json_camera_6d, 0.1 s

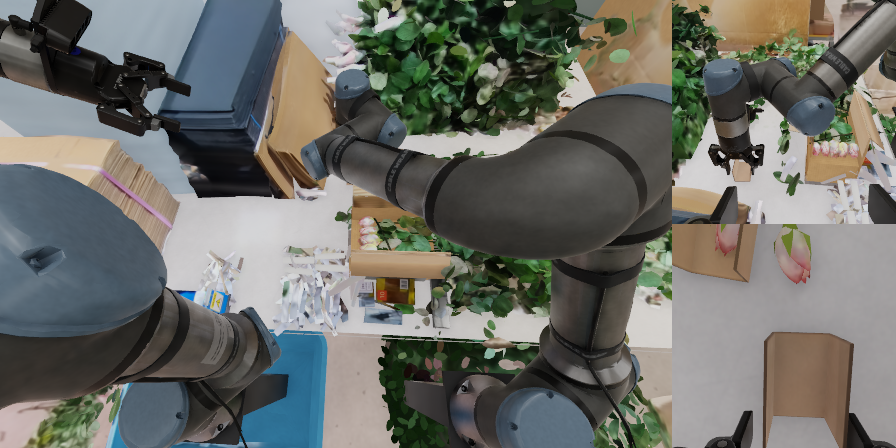R 42 -161 891, 2 45 89, 3 89 -45, 66. L -259 -199 496, 88 19 44, 4 88 -47, 88. Camera 761, -3 -46 -89
{"right": {"position": [0.042, -0.161, 0.891], "rotation": [0.999, -0.041, -0.005, 0.035, 0.891, -0.453], "gripper": 0.066}, "left": {"position": [-0.259, -0.199, 0.496], "rotation": [0.477, -0.430, -0.767, 0.045, 0.883, -0.467], "gripper": 0.088}}

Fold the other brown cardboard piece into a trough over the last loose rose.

{"right": {"position": [0.041, -0.145, 0.917], "rotation": [0.999, -0.043, -0.007, 0.035, 0.889, -0.457], "gripper": 0.066}, "left": {"position": [-0.259, -0.199, 0.496], "rotation": [0.477, -0.430, -0.767, 0.045, 0.883, -0.467], "gripper": 0.088}}
